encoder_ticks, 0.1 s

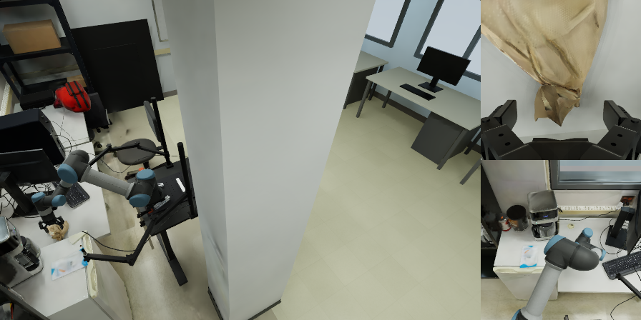R joints -212 -33 84 -136 -75 69, 685 -189 91, 7 27 -96, -98 20 -1, 82. Camera 105 1412 1740, -38 -64 -67, -86 52 0
-362,1675,3003,501,1197,2831,82

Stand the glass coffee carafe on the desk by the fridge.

-358,1599,3074,466,1189,2749,63
